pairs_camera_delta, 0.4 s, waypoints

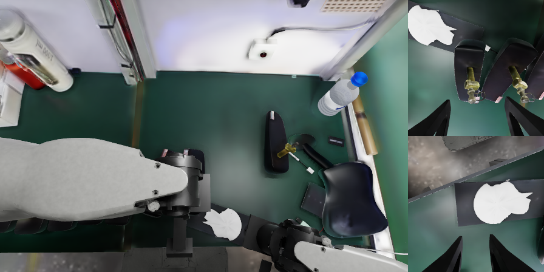R 118 233 581, -20 24 95, -93 -37 -10, 29. L -43 128 506, -4 31 95, -100 -1 -4, 59. Camera 713, 3 -31 -95

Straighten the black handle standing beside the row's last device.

R: rotation rx=-0.1 ry=+0.0 rz=+0.0 grip=+2 | L: position x=-77 y=-15 z=+22 rotation rx=-0.5 ry=+8.6 rz=+24.0 grip=-3
